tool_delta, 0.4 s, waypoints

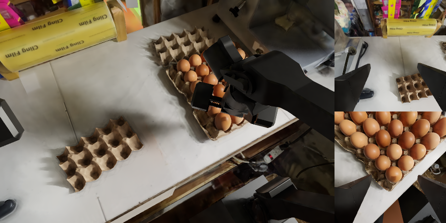R 161 497 279, 11 95 31, 95 -1 -30, 86. L -321 321 148, -33 65 69, 90 -1 44, 86. Camera 611, 1 87 49, 100 -1 0

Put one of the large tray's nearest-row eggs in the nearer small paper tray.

R491501522500500500485
